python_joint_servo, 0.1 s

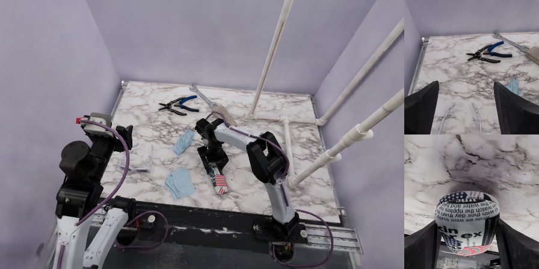R joints 44 126 96 -63 -6 20, 240 -25 26, -13 3 -99, 40 -91 -9, 61. L joints -4 25 55 -31 -1 0, 206 296 370, 100 -5 -2, -5 -100 -2, 64. Camera -158 10 923, 54 3 -84, 9 -100 2
right.servo_j([0.773, 2.203, 1.667, -1.106, -0.107, 0.351])
right.gripper.move(0.061)
left.servo_j([-0.072, 0.434, 0.958, -0.537, -0.017, 0.008])
left.gripper.move(0.064)

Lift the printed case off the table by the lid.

right.gripper.move(0.020)
left.gripper.move(0.065)
